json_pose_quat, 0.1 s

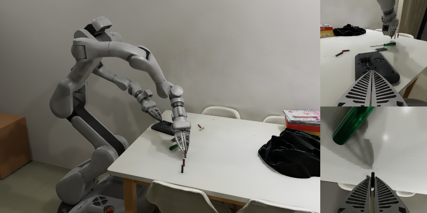R 580 -210 46, 36 -65 -67, 88 48 0, 8. L 312 168 36, 76 -51 -40, -56 -83 -1, 0. Camera 967 -1675 838, -32 89 -34, 94 34 0
{"right": {"position": [0.580, -0.210, 0.046], "rotation": [0.349, 0.466, 0.786, -0.206], "gripper": 0.008}, "left": {"position": [0.312, 0.168, 0.036], "rotation": [0.156, 0.801, -0.246, 0.523], "gripper": 0.000}}

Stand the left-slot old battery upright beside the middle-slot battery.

{"right": {"position": [0.580, -0.212, 0.040], "rotation": [0.350, 0.465, 0.786, -0.208], "gripper": 0.000}, "left": {"position": [0.306, 0.173, 0.024], "rotation": [0.154, 0.811, -0.242, 0.510]}}
